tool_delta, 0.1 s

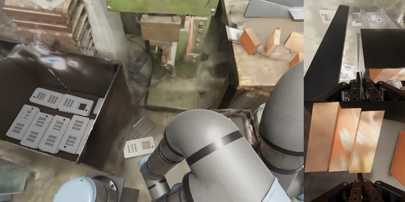R 345 885 135, -5 100 2, -16 -2 99, 0. L 250 860 -11, 65 76 -1, 1 0 100, 6. Camera 762, -6 88 47, 100 7 0

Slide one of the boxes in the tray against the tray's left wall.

R493500478500500500499 L500500500500500500494
